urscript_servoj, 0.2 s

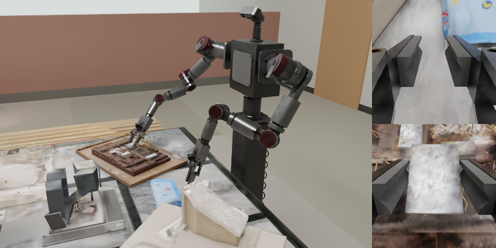R joints 119 -59 -103 -45 70 37 -43, 581 -378 81, 62 32 -72, 44 -90 -2, 49. L joints 61 84 -59 -91 -9 95 -42, 448 318 155, 34 -4 -94, -11 -99 0, 24. Camera 934 1616 943, -32 -88 -34, -94 34 0
servoj([2.0739, -1.0340, -1.8023, -0.7905, 1.2142, 0.6390, -0.7425]) # right
rq_move(102) # right
servoj([1.0594, 1.4746, -1.0228, -1.5837, -0.1640, 1.6514, -0.7294]) # left
rq_move(179) # left

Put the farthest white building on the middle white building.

servoj([2.0319, -0.9924, -1.7811, -1.0396, 1.0402, 0.7522, -0.5124]) # right
rq_move(141) # right
rq_move(174) # left
